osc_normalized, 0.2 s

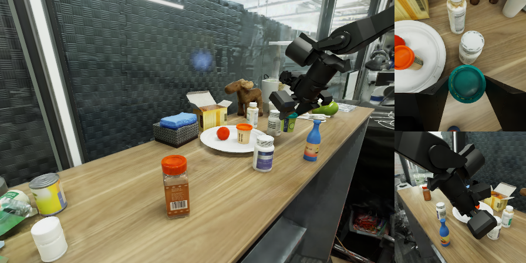R 464 -68 87, 49 -19 -85, -37 -93 0, 47. Camera 214 554 277, 68 -64 -36, -69 -72 -2

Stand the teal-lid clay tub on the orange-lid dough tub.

[0.185, 0.157, 0.103, -0.001, 0.000, 0.207, 0.05]
